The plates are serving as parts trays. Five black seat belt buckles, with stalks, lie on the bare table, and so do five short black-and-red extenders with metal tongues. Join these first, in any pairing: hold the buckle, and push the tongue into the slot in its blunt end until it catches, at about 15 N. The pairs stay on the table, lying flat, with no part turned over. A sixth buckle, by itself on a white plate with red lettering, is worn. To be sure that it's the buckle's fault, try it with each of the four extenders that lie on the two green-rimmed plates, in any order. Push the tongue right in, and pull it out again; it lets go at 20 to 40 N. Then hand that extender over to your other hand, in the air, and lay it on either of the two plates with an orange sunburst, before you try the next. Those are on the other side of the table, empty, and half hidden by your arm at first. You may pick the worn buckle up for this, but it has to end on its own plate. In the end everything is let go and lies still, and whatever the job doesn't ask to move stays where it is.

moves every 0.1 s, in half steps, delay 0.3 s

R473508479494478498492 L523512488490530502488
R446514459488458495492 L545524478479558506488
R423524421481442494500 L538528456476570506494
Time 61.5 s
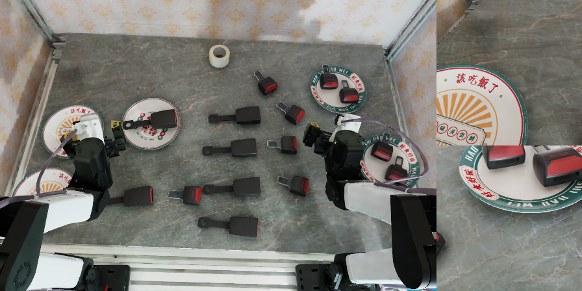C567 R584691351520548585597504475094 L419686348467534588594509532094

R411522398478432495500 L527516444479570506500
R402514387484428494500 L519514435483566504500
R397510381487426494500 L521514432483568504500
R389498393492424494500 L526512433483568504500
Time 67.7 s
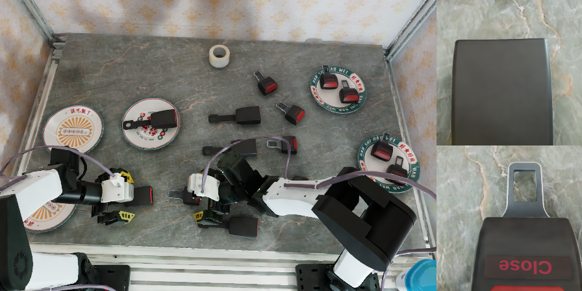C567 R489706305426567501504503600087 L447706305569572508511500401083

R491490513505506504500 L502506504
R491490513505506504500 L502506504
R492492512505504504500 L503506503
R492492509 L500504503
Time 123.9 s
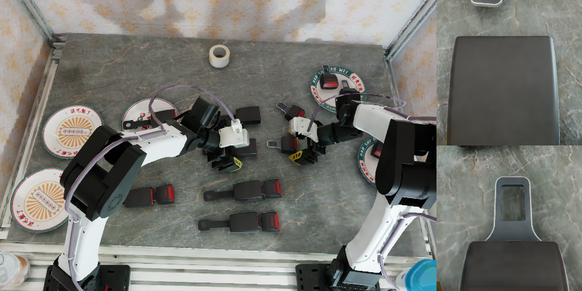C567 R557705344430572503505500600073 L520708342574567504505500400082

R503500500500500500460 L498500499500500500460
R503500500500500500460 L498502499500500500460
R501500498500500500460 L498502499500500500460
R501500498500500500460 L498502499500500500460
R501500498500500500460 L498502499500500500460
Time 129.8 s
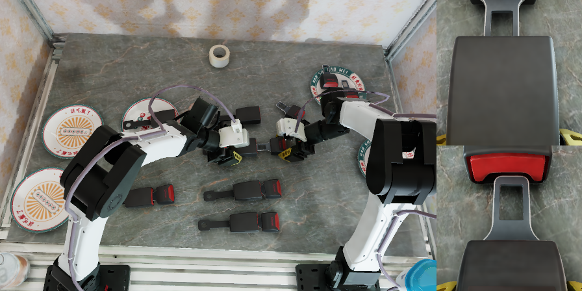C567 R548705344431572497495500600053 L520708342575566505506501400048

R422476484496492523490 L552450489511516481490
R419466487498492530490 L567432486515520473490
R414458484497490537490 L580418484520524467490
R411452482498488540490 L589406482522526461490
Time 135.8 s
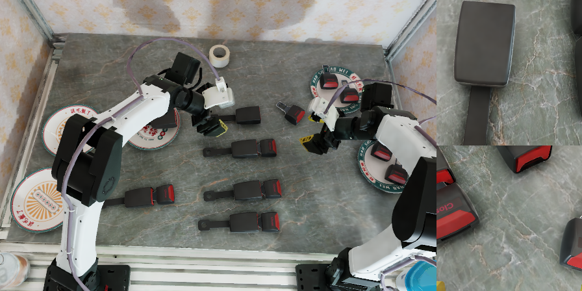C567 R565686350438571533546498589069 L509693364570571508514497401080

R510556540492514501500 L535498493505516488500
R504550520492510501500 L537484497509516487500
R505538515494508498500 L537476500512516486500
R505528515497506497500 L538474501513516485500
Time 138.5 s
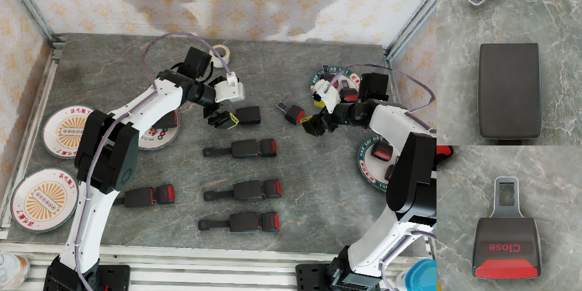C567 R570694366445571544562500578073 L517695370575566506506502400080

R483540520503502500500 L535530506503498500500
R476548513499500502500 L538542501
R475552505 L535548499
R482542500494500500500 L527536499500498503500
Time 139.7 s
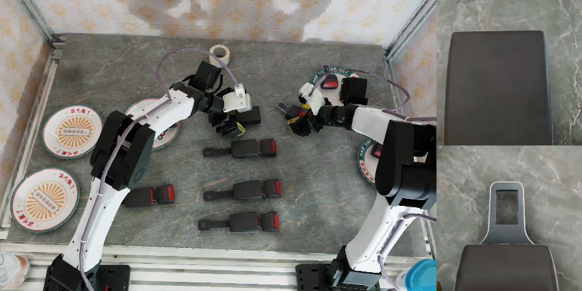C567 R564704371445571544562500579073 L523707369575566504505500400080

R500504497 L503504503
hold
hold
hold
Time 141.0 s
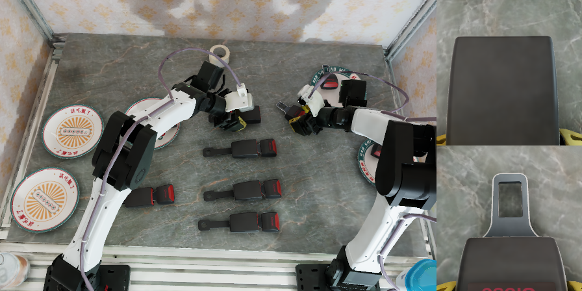C567 R564705370445571543562500578053 L524708370575566506507501400048

R477482462493460502490 L498500496
R473474464493448502490 L498500496
R474470472495442506490 L498502496
R477468478496442507490 L498502496
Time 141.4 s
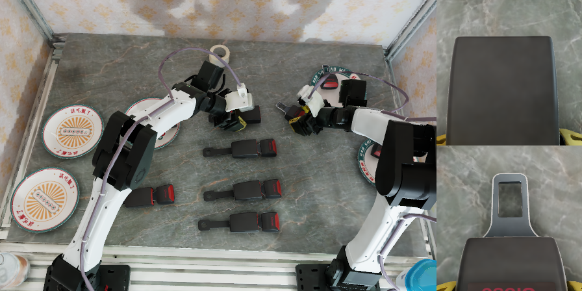C567 R564705369444572541559500580053 L524708370574567506507501400048

R477470475495444509490 L498500496
R476472466492444509490 L498500496
R477474465491446508490 L498502496
R478474471492448509490 L500502494
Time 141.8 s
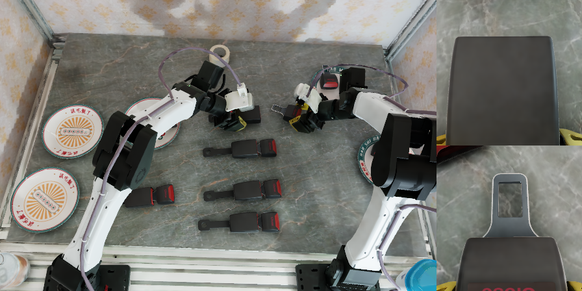C567 R562703369438573528540499592053 L524708370574567505507501400048

R476476472492448509490 L500500494
R475482492498456509490 L498502496
R475488508503464508490
R475506492495476509490
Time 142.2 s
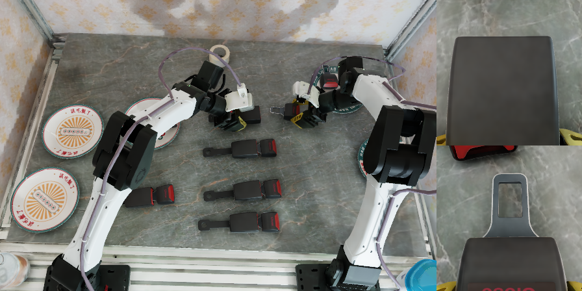C567 R560701370434575510513498599053 L524708369574567505506501400048

R480518475487486510490
R483514464481492510490
R488502471484496510490
R488490477488498508490
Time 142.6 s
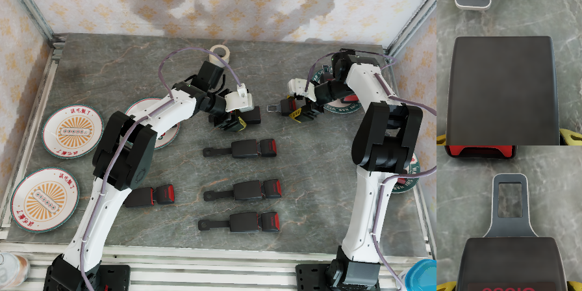C567 R558703374433575502496493600053 L524708369575566504506500400048

R490490478489498507490
R490490481489498507490
R490490481489498507490
R490490484491500508490
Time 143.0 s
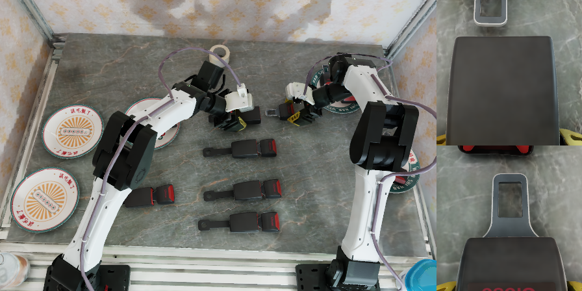C567 R558705373433574499494496600053 L524708369575566504506500400048

R492490488494500508490
R494490495496500505490
R497492497
R499496502
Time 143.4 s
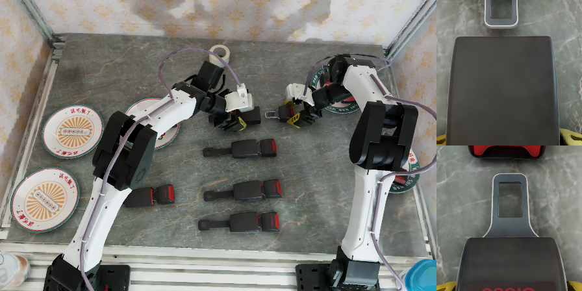C567 R557705371432573496493499600053 L524708369575566504506500400048

hold
hold
hold
R495496506504504501490
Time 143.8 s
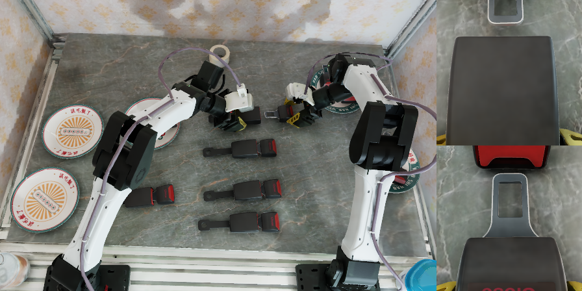C567 R556704370430572495493501600053 L524708369575566504506500400048

R488494514507506501490
R484498510504506501490
R482500506
R487502500500504500490
R491504498
R497500500
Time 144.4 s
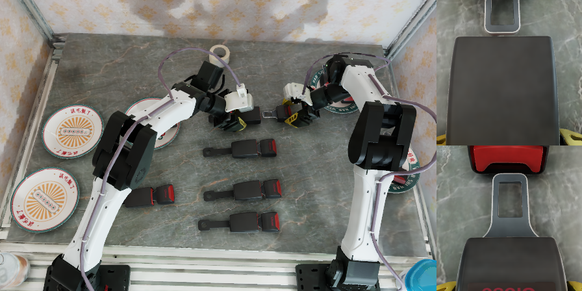C567 R555704370430571495493501600053 L524708369575566504505500400048

hold
hold
R504500501502502494490
R504500501502502494490
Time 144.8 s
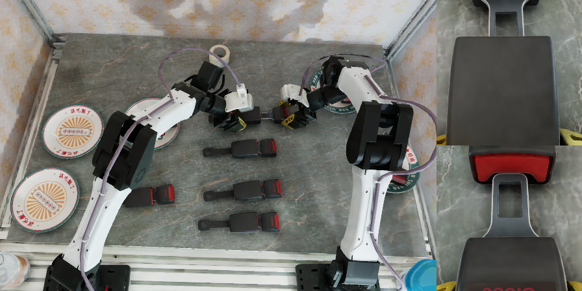C567 R553705370429570494494502600053 L524708369575566504505500400048

R504500501
R504500501
R504500501
R504500501
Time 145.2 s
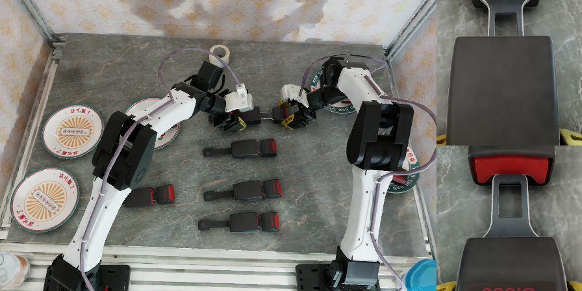C567 R552705370428569495494501600053 L524708369575566504505500400048

R504500501
R504500501
R504500501
R504500501
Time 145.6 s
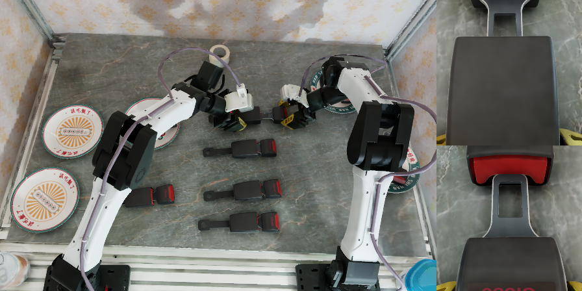C567 R552705370429570496495501600053 L524708369575566504505500400048

R504500501
R504500501
R502498504500504500490
R498498509502506501490
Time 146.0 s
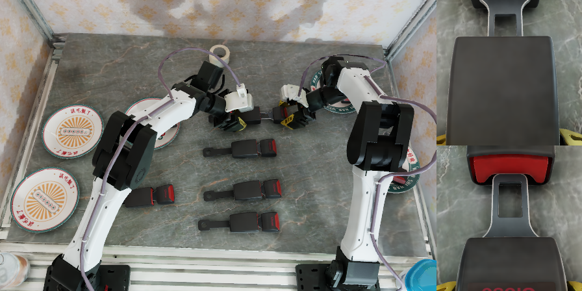C567 R552705370429571495495501600053 L524708369575566504505500400048

R492498503500504500490
R483498499500500500490
R453492494501496508490 L495526490495498506490
R425484489500494516490 L490552481490498512490
R406476483499492523490 L483578470484498518490
R401470484497492529490 L477602459478496526490
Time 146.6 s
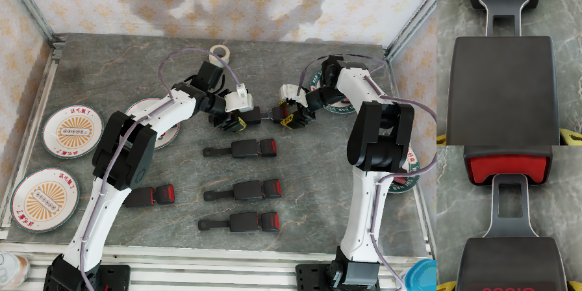C567 R552705370430572496496502600053 L524708369575566504505500400048

R396464480496490536490 L470620448474496530490
R385456475493488542490 L465640439470496535490
R381452473494486544490 L461654432466496540490
R500500500500500500490 L500500500500500500490
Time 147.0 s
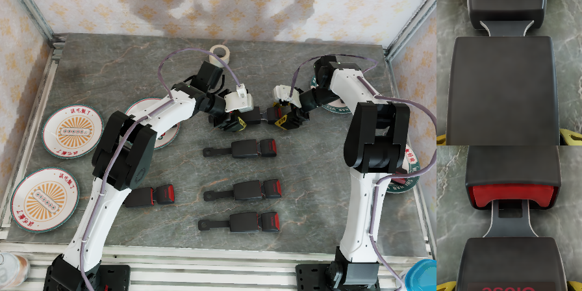C567 R547705369431572496495501600053 L524708369575566504505500400048

R500500500 L500500500
R494498498 L501504498
R491496498 L500506497
R491498498 L500506497
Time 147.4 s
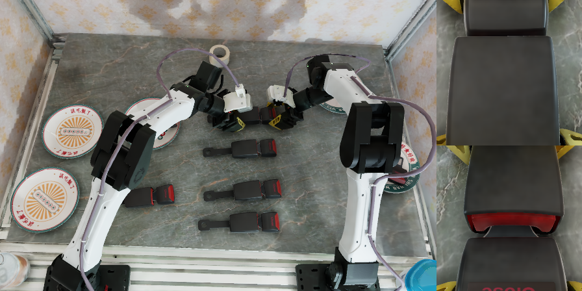C567 R543705369431572495493500600053 L523708369575566505506501400048

R503500500 L494508500497498503490
R513502500500500500490 L489512501
R517502501500500497490 L485516503498496506490
R521504503501502496490 L482520503496496507490
R519504503 L484520500495496509490
R517506501 L484520500495496509490
R517504501 L484520500495496509490
R517504501 L484520500495496509490
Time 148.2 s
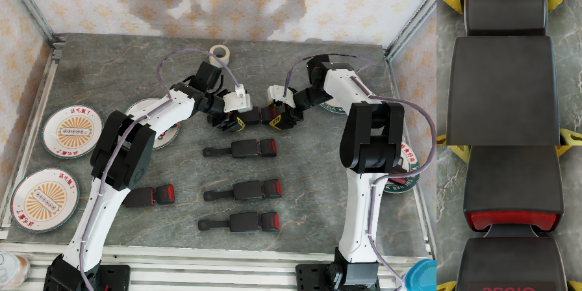C567 R543705369431572495493501600053 L523708369575566505506501400048

R517504501 L484518500495496509490
R517506501 L484520500495496509490
R517504501 L484518500496496507490
R514504502 L484518500496496507490
R513504500 L484518500495496506490
R508504499 L484518500495496506490
R508504499 L484518500495496506490
R508504499 L486518498495496506490
R508504499 L484518500495496506490
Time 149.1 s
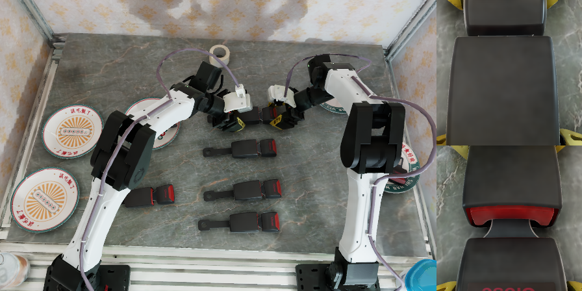C567 R544705369431573496494500600053 L523708369575566505506501400048

R508504499 L484518500495496506490
R508504499 L486518498495496506490
R508504499 L486518498495496506490
R507504501 L484518500495496506490
R506504500 L484518500495496506490
R506504500 L486518498495496506490
R506504500 L486518498495496506490
R506504500 L484518500495496506490
R488496495499498504490 L504502495499500502490
R470488492498496512490 L522486490502506494490
R471488494499496510534 L521486491502506494534
R474490494499496510534 L521486491501506496534
R474488494499496510528 L519486493502506494528
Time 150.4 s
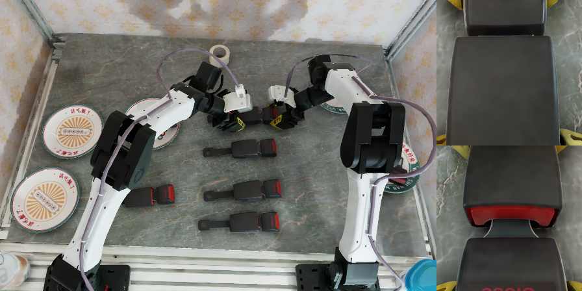C567 R544705369431572496493500600053 L523708369575566505506501400048

R463480497500496513500 L521486491504508493500
R456480496500496513500 L522486493504508493500
R456480496500496513500 L522486493504508493500
R460480498500496513500 L521486491504508493500
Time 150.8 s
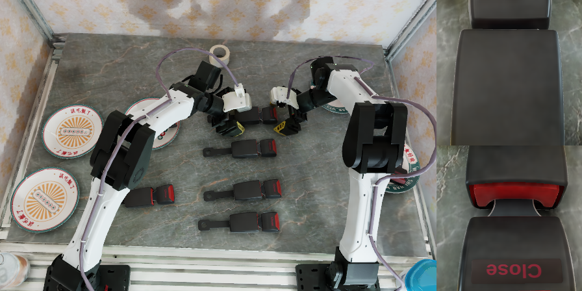C567 R547706369432573496494500600085 L522708369574567505507500400080

R465448507502502513500 L518458489500508494500
R472416518502508513500 L513432485498508496500
R504388532512526510500 L513400490505508491500
R535364545521542510500 L514368502514506483500
R566382515516558509495 L503350500522506477500
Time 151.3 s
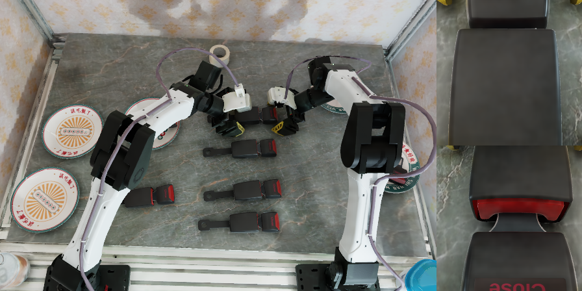C567 R544706368432573495493500600085 L522708369573568504506499400080

R598418489508570509495 L493334499530508471500
R613460478499578510500 L457348471529510472500
R616480491498582509500 L431372452525510471500
R612482511503582505500 L395402442519510472500
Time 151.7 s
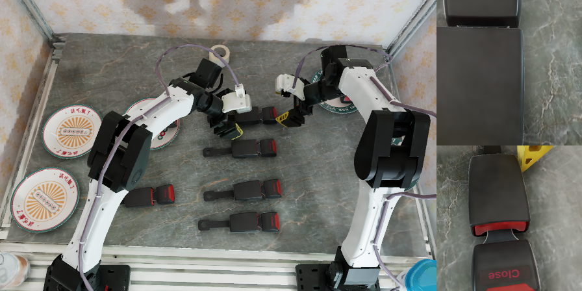C567 R549690368431572511510495599082 L520704364571571500505495400080

R611476527506582502500 L377420447515508470500
R614470539508582499500 L368424467517508470500
R618470543508584499500 L367426481519508469500
R620474544508586499500 L371420500519506469500
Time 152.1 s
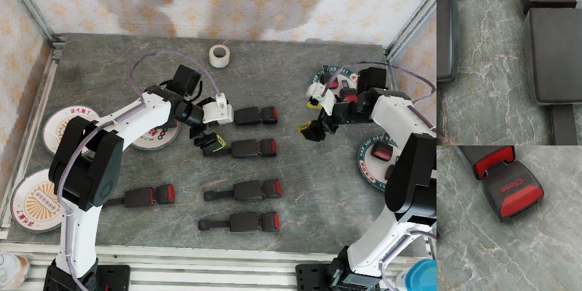C567 R566689359438572531548503588081 L504697351570571498503493400080

R621480543506588500500 L370422510519504469500
R621482553506586500500 L379426537519500472500
R623484560507586498500 L385430557521498473500
R615480572508580497500 L408434587526496475500
